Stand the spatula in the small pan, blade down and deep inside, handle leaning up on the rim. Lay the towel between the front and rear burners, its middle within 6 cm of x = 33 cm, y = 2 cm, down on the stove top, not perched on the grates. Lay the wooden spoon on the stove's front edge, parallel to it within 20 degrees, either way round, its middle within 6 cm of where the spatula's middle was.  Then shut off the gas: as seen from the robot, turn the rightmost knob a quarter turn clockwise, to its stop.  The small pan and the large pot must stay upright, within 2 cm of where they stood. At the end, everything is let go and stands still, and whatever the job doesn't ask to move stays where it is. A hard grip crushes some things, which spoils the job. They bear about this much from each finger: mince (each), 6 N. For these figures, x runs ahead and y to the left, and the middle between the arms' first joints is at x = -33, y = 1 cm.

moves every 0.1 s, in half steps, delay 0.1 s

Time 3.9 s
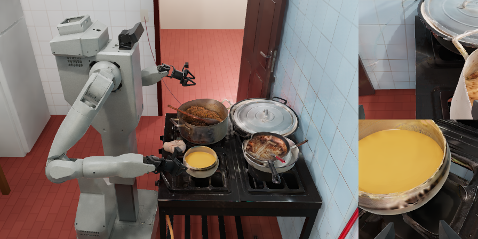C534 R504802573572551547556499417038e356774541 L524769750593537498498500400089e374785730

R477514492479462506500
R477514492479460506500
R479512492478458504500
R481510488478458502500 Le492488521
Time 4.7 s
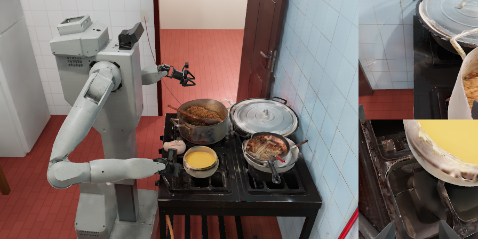C534 R492808574533571563593488466038e371755510 L524769749593537497497500400089e372783735

R478508484472446503500 Le492488523
R484506484474448503500 Le491484525
R486504485476452503500 L500502496
R490502485476454501500
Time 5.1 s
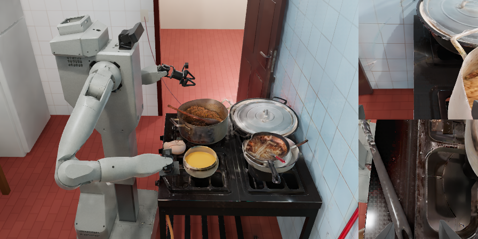C534 R485811573506582557599490505038e384746500 L524769749593537498498499400089e371782737

R489502487478456502500
R495498490484468502500 Le494486523
R503496492490478499500 Le493484525
R503498494494488499500
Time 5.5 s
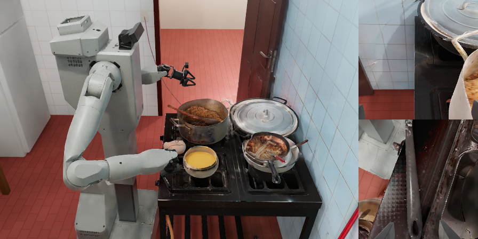C534 R482813572490588546594494533038e392746499 L524769749593537498498499400089e370781738

hold
hold
R500500496
R500500496
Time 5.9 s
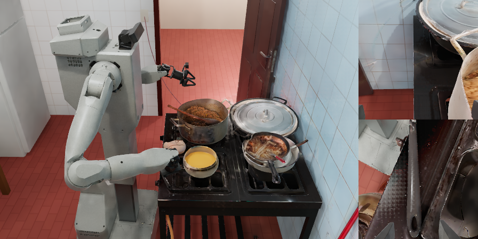C534 R482813572488589544593494536038e393746499 L524769749593537498498500400089e370780740

hold
hold
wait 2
R498518504500500500505
R495536511500500500505
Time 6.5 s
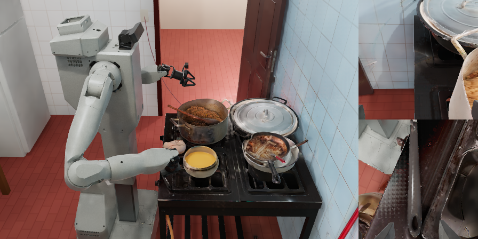C534 R482813572488589543593495536039e393747499 L524769749593537498498500400089e370780740

R492560523
R490572533504498500500
R493562531
R496544523
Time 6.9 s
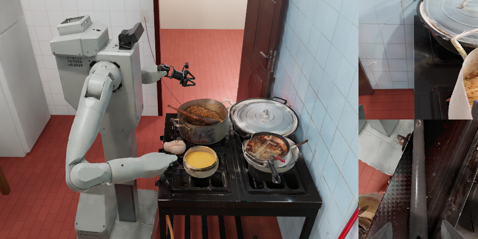C534 R479825575487589543592495538042e392752503 L524769749593537498498499400089e370780740

R502528516
R504524514
R501520512
R499518512
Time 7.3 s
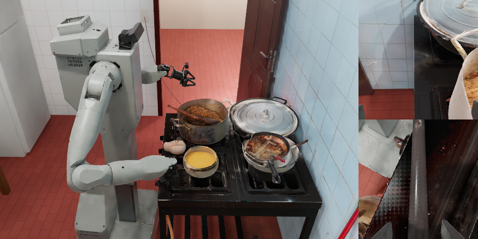C534 R479831578487589543592495538042e392757506 L524769749593537498498499400089e370780741

R499510508
R502504504
hold
hold
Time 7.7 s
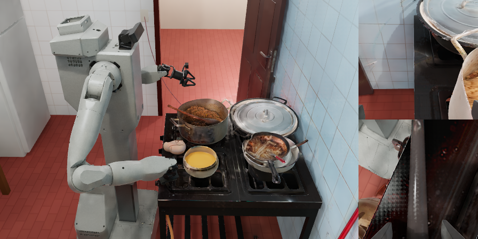C534 R479832579487589543592495538042e391758507 L524769749593537498498499400089e370780741

R502500502500500498460
R502500502500500498460
R500500502500500500474
R500500502500500500483
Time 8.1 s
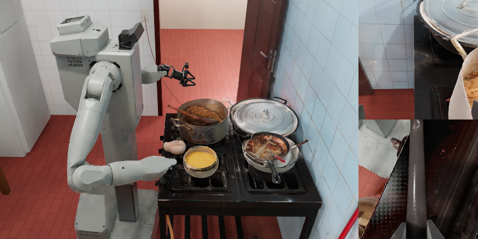C534 R479833579488589543592494538018e392758507 L524769749593537498498499400089e370779741

R500500502500500500483
R500500500500500500483
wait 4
R500478500
R500458500
R498412500
R499378494
